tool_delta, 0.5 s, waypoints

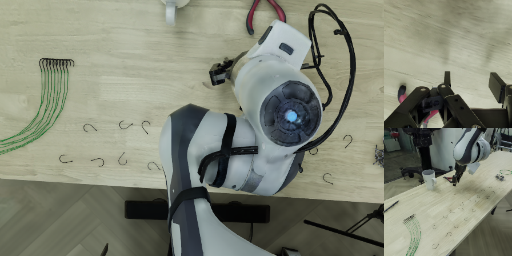R 86 714 30, -4 98 21, -97 1 -26, 54. Camera 751, -2 99 -15, 100 2 0

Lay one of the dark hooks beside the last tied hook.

R567542466500507491501
